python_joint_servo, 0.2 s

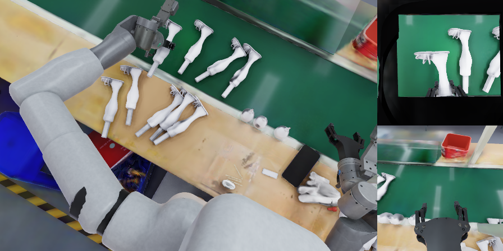R joints -7 20 -1 -125 29 62 -12, 470 -230 204, 81 10 -58, 13 -99 1, 72. L joints -58 66 77 -81 -104 43 25, 508 427 90, 44 4 -90, 7 -100 0, 30. Camera 117 114 962, 18 10 -98, 49 -87 0
right.servo_j([-0.124, 0.343, -0.012, -2.180, 0.513, 1.080, -0.203])
right.gripper.move(0.072)
left.servo_j([-1.020, 1.155, 1.342, -1.407, -1.809, 0.745, 0.433])
left.gripper.move(0.030)

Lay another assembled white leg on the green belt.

left.servo_j([-1.033, 1.035, 1.298, -1.223, -1.735, 0.803, 0.364])
left.gripper.move(0.000)
